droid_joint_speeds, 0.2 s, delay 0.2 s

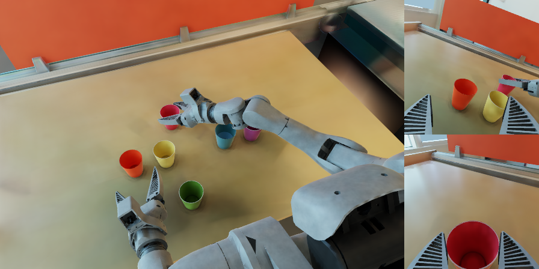R joints -41 -21 -41 -98 40 -47 -9, 668 92 76, 67 52 -53, 61 -79 0, 89. L joints 140 -18 -9 -166 -16 31 -11, 357 263 169, 93 1 -37, 13 -94 31, 119. Camera -57 209 903, 56 -20 -80, -34 -94 0

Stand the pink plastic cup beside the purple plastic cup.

[0.08, -0.05, 0.20, -0.28, 0.19, -0.36, -0.08, 0.60, 0.00, 0.00, 0.00, 0.00, 0.00, 0.00, 0.00, 0.01]
